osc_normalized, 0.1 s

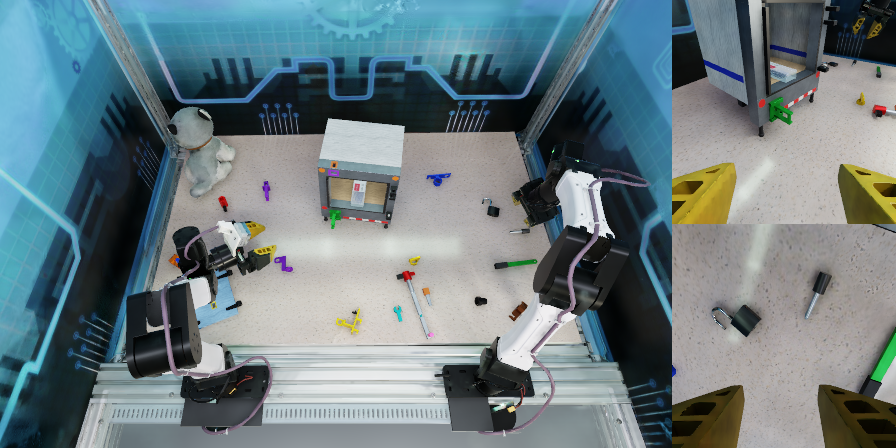R 392 -436 128, 27 1 -96, -90 -36 -25, 39. L 308 215 144, 52 -84 -15, -85 -53 2, 58. Camera -151 34 984, 51 1 -86, 0 -100 -1

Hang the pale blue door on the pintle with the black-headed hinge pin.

[0.032, -0.041, -0.051, -0.023, 0.051, -0.087, 0.16, 0.000, 0.000, 0.000, 0.000, 0.000, 0.000, -0.26]
